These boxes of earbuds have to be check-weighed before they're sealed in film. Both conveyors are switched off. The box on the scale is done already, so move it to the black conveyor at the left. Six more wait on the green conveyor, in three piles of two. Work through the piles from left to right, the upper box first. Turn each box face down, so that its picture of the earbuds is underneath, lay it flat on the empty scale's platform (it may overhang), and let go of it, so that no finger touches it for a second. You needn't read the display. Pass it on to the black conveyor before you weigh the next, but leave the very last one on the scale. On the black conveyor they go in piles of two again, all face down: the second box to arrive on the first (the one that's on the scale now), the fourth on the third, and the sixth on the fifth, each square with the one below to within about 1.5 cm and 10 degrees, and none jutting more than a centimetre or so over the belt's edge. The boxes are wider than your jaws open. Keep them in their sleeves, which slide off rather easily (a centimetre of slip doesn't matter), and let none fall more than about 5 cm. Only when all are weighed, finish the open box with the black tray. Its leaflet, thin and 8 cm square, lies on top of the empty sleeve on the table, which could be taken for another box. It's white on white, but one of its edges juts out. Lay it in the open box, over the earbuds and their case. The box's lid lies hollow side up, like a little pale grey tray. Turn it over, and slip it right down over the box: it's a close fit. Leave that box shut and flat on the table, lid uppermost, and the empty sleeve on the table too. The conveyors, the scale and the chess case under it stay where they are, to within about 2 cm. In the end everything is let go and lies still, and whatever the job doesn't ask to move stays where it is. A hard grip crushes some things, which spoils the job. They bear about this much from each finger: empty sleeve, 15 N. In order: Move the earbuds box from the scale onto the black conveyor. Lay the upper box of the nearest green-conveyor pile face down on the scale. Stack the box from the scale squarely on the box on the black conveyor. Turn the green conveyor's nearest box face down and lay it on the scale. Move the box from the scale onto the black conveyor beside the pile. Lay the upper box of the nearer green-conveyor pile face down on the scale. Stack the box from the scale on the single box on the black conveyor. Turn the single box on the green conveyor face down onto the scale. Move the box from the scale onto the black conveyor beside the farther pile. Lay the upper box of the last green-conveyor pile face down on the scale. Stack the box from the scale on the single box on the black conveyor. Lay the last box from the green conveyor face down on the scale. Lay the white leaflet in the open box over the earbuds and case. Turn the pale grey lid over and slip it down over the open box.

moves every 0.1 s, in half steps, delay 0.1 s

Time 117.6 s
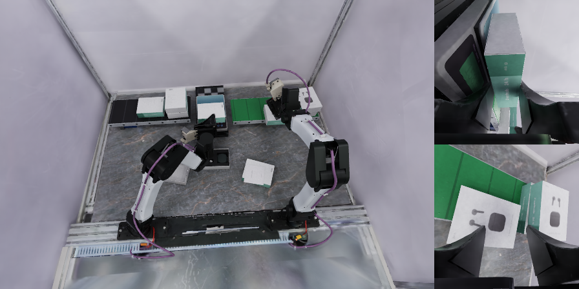C560 R576699421507554584582450526065 L493711416490506599500400506036

R491470477526480466505 L494380496
R489474483522486475500 L494392498506500494490
R489480481520484475500 L492394498504500494490
R487482477522484473500 L492402499
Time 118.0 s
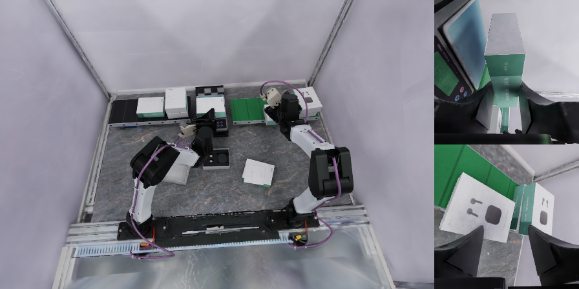C560 R577698418508546588571435528070 L493699415490506599500400506036

R488488471522482471500 L492402499
R486490467522480467500 L465400508502500494490
R488488467524478463500 L441406516504500492490
R488486473524480469500 L439424520507502490490
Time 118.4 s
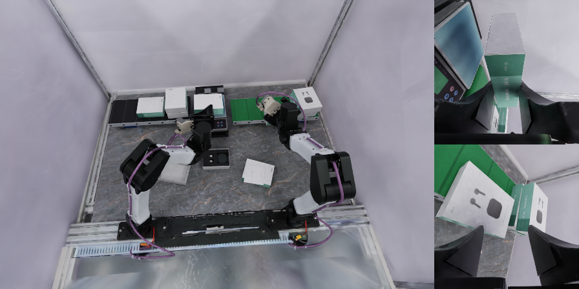C560 R577700413507540591557423529070 L488690415489509599503400509036

R487488477524482469506 L429448520504502492490
R487486481524482471506 L431470512502506492490
R485490479524480471505 L427484509498508494490
R485496479524480469500 L423480511500508494490
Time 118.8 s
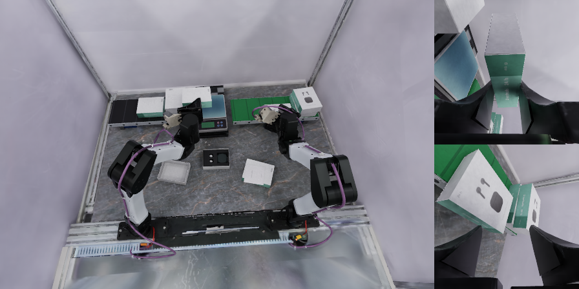C560 R577702410506534594544415528076 L476687418487510599502401510036

R485494481524478469500 L419470513502508492490
R481496485526476470500 L421466511505510490490
R481494491519480479500 L454466505507510490490
R480506495517480479500 L456466505506510492490
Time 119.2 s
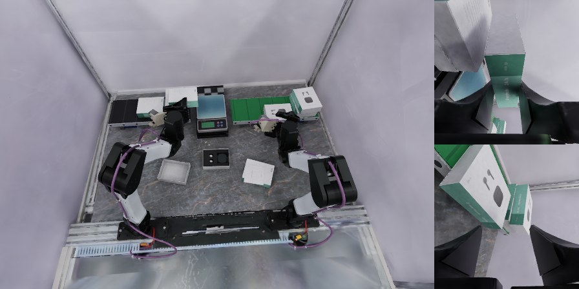C560 R577704407503526596527407524076 L459689422486515598501401515036

R480514497517480477500 L453468507506510492490
R480526495518478473500 L437468510506512492490
R481524491513482479500 L447464507508508495490
R482526497517482479506 L443462508508506495490
